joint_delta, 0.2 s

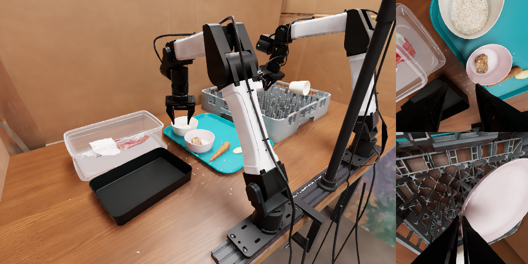R joints 5 109 99 -66 5 -77, 423 -228 167, 26 -6 -96, 96 -13 27, 3. L joints -3 121 108 -74 0 26, 424 232 128, 5 0 -100, -50 -87 -2, 50. Camera -173 564 475, 72 -49 -50, -57 -82 -1

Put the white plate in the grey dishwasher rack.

R499500500500499500497 L463478454518496384501
